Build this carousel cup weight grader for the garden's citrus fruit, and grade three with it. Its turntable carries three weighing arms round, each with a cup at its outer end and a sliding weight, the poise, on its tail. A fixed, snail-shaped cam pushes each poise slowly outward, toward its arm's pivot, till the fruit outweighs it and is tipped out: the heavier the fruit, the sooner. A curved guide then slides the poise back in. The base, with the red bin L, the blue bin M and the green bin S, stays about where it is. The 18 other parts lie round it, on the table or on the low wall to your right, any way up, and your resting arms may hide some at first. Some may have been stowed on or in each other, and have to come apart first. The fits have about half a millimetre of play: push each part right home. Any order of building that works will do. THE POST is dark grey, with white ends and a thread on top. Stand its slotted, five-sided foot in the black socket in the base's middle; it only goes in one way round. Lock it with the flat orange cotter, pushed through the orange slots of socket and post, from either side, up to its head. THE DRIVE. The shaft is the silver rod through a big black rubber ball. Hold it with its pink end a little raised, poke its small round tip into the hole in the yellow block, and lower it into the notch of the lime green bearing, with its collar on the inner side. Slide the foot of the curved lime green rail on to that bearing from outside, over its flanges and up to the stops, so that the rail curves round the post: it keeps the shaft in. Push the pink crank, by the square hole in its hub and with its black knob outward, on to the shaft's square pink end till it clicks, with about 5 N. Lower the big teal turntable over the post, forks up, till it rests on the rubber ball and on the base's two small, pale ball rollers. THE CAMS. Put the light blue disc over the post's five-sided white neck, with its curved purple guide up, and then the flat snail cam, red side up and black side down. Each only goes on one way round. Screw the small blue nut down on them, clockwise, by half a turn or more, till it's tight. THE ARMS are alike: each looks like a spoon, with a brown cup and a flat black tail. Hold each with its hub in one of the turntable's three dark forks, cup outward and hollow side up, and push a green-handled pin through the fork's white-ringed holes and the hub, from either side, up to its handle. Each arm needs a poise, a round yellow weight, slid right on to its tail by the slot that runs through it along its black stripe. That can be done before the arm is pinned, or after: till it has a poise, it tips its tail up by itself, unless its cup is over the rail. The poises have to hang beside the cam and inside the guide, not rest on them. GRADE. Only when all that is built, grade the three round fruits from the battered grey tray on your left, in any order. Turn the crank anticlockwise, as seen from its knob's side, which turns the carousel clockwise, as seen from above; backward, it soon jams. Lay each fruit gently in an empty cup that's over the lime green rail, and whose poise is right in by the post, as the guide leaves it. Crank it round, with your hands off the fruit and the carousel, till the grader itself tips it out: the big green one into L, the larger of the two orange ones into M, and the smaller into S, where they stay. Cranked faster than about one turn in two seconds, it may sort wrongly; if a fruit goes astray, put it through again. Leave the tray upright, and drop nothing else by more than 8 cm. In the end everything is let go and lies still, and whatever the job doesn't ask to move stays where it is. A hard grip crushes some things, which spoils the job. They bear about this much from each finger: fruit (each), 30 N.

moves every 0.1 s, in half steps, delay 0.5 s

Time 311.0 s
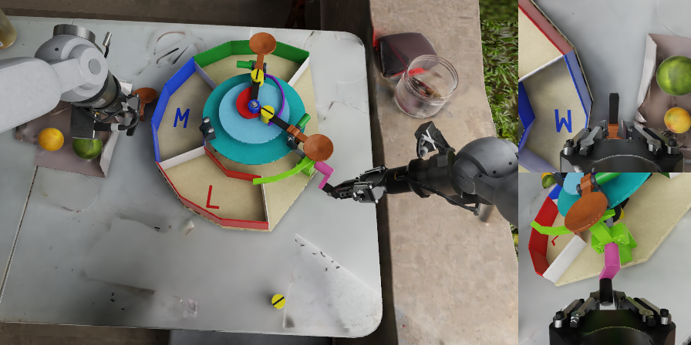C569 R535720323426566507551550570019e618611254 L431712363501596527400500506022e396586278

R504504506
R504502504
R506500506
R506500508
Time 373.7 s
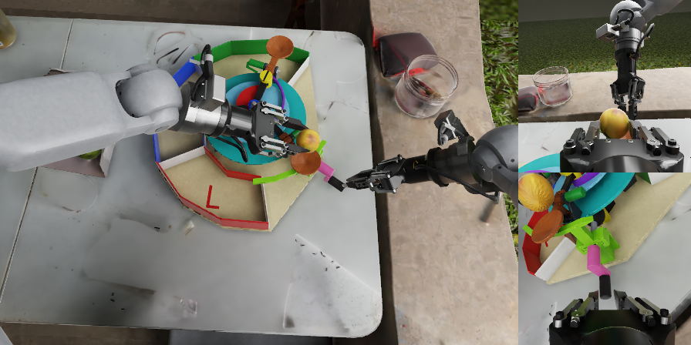C569 R543717327426567508552550570021e623622247 L523687333586550498497502400039e396601288

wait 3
L500504500
L502508500
L502512500
L502514498
L500514500
L500514500
L498514500
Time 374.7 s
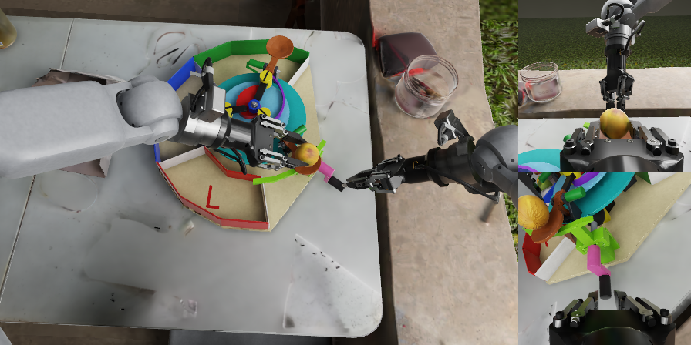C569 R543717327426567508552550570021e623622247 L523689330587550497496500400039e395603288

L498510498
L500506500
L500506500
L500506500
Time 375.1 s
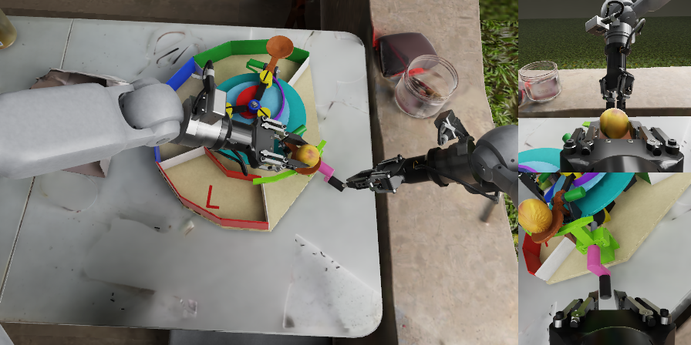C569 R543717327426567508552550570021e623622247 L524690330587550497496500400039e395604289

L500506500
hold
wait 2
L500500500500500500518
L498500500500500500518
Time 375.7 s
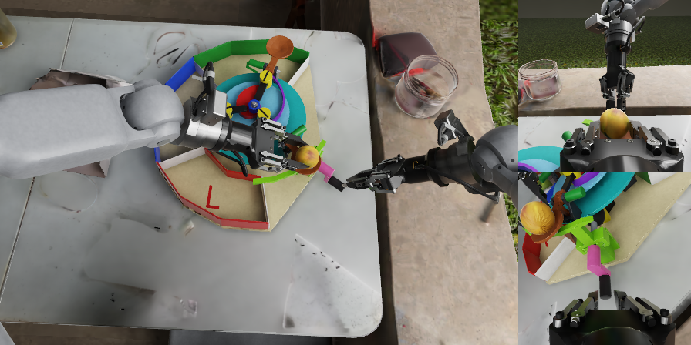C569 R543717327426567508552550570021e623622247 L524691330587550497496500400039e395604289

L498500500500500500513
L500500500
hold
hold
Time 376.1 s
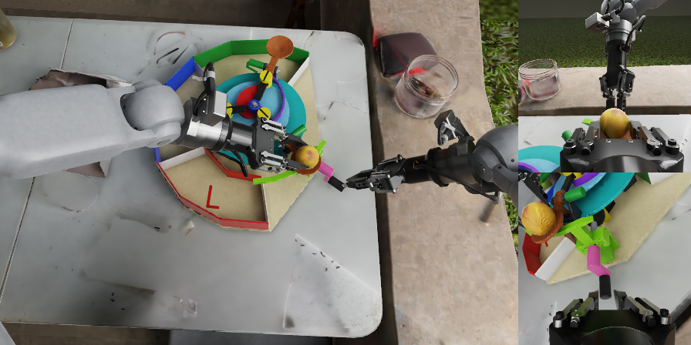C569 R543717327426567508552550570021e623622247 L524692330587550497496500400041e396604289

hold
hold
hold
L482488499
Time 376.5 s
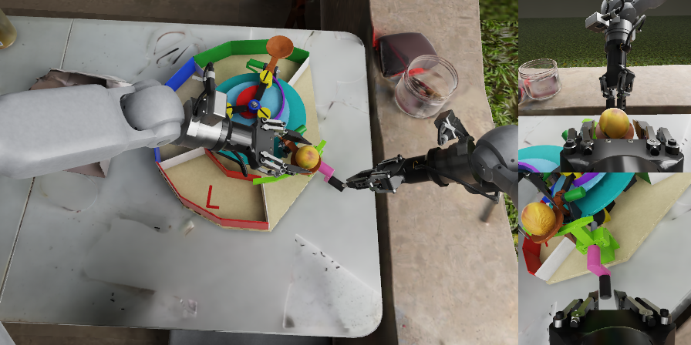C569 R543717327426567508552550570021e623622247 L524692330587550497496500400056e395604289

L464478500
L452472506
L454472504
L472484503
L492494502
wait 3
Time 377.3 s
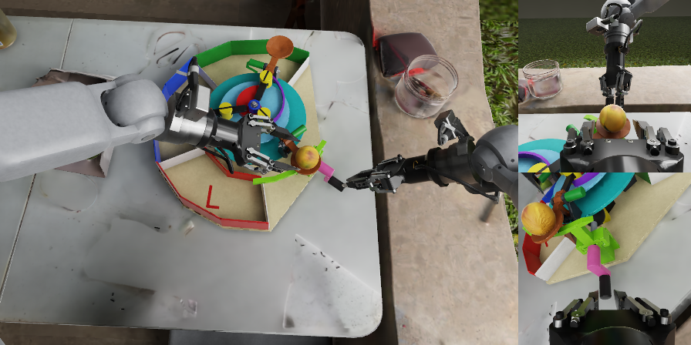C569 R543717327426567508552550570021e623622247 L517688330587550496496500400056e391603286

L463506520504498508500e489496489
L370518568509494524500e462490462
L258524620510482543500e435488431
L187518634505470550500e424492414
L304502580505478528500e455498446
L329496549501478522500e462502452
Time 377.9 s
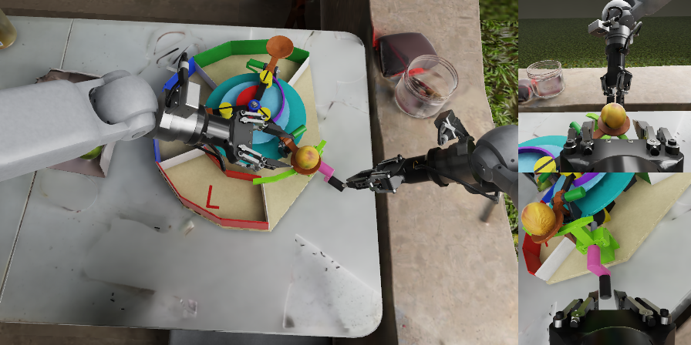C569 R543717327426567508552550570021e623622247 L513687331586551497496500400056e387602282

L349504520495484522500e470502460
L403496527499486510500e481504475
L482498507
hold
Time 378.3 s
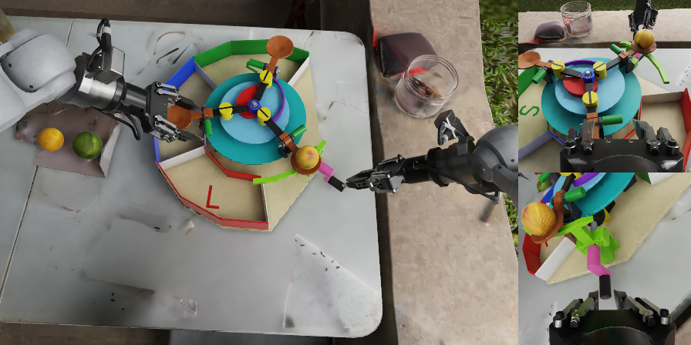C569 R543717328426567508552550570021e623622247 L468692350568573508506504400056e377600271

hold
hold
L427528514495488512500e494506496
L258590524484462539500e479522483
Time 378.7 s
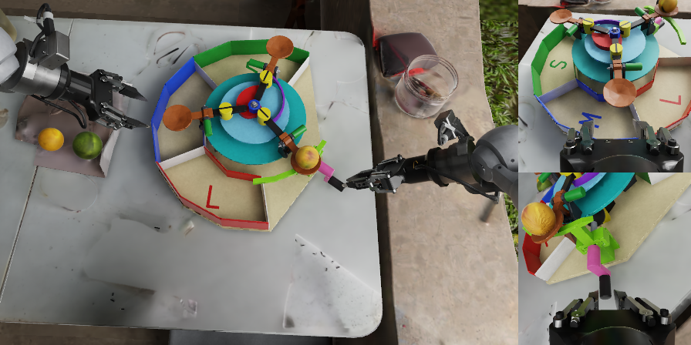C569 R543717328426567508552550570021e623622247 L445692354559580512515504401056e372601264

L295576518486466531500e481520485
L246582489482456537500e477526481
L253570471480460539500e481522483
L339546478489472521500e485518487
L466512492496494504500
hold
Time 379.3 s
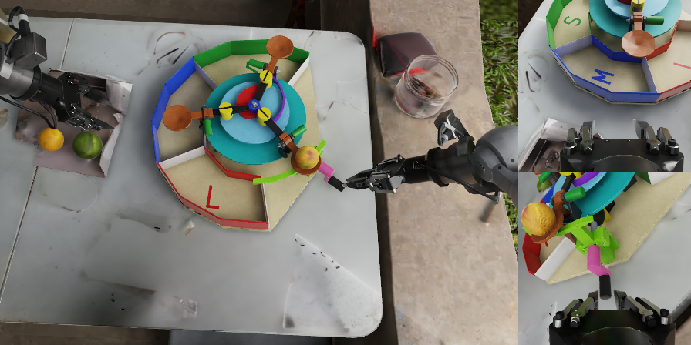C569 R543717328426567508552550570021e623622247 L419702357544589514528502404056e370603263

hold
hold
hold
R496504500500498502511
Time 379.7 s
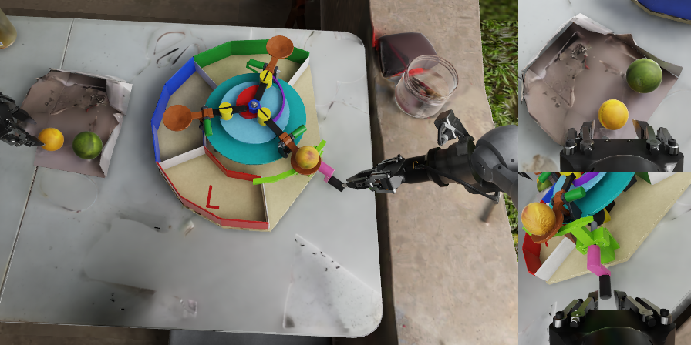C569 R543717328426567508552550570021e623622247 L383713353523597512547500412056e367606260

R492506500500498502511
R492508500500500500508
R492506502
R492504500
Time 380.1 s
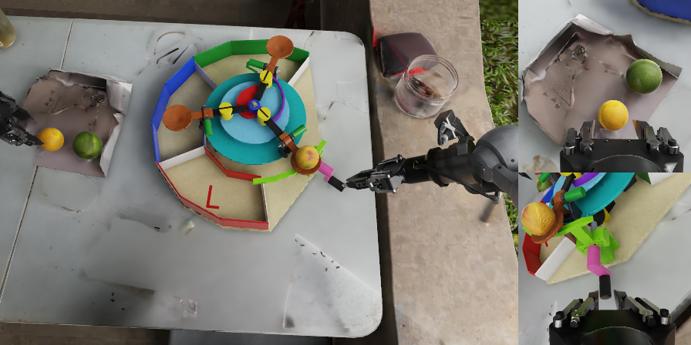C569 R543717328426567508552550570021e623622248 L383713353523597512547500412056e367606260

R492504500
R492504500
R492506500e494490510
R490506499e493488512
